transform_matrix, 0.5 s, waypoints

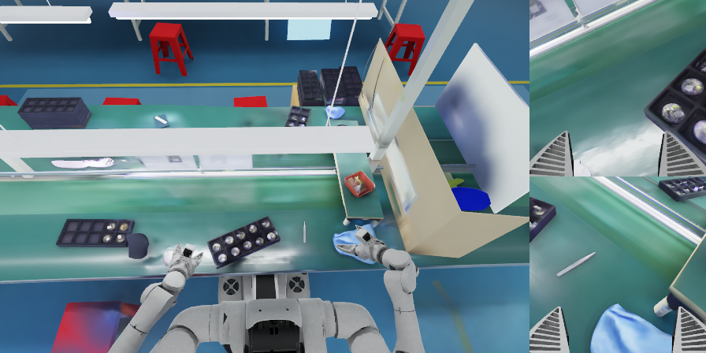R 392 -375 167, 62 28 -74, 61 -76 22, 119. L 348 340 150, 68 3 -74, -28 -91 -30, 99. Camera -106 37 1385, 57 -3 -82, -2 -100 2
right matrix: 0.501 0.608 0.616 0.392 0.585 -0.763 0.276 -0.375 0.638 0.222 -0.737 0.167; gripper: 0.119
left matrix: 0.683 -0.276 0.677 0.348 -0.404 -0.914 0.034 0.340 0.609 -0.296 -0.736 0.150; gripper: 0.099

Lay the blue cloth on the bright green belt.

right matrix: 0.496 0.784 0.373 0.405 0.724 -0.611 0.321 -0.441 0.480 0.111 -0.870 0.127
left matrix: 0.858 -0.170 0.485 0.348 -0.212 -0.977 0.032 0.391 0.468 -0.131 -0.874 0.103; gripper: 0.090
